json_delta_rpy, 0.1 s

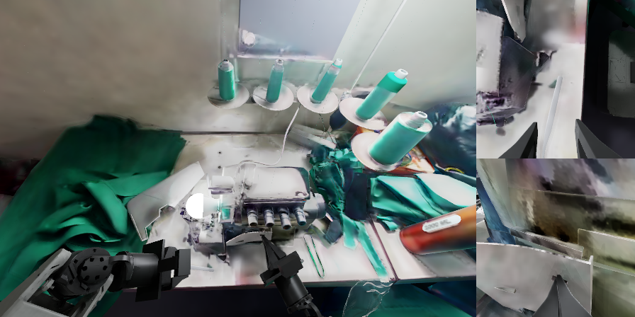R 521 22 85, 90 41 -13, 41 -91 0, 0. L 459 227 102, 6 -56 -82, -100 -10 0, 32. Camera 426 116 619, 56 -5 -83, -2 -100 4

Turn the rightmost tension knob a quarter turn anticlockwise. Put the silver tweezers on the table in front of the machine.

{"right": {"position": {"x": -3.7, "y": -1.0, "z": 2.3}, "rotation": {"roll": -0.4, "pitch": -0.4, "yaw": 0.0}}, "left": {"position": {"x": -3.6, "y": -0.7, "z": -11.0}, "rotation": {"roll": 2.0, "pitch": 0.6, "yaw": -2.4}}}
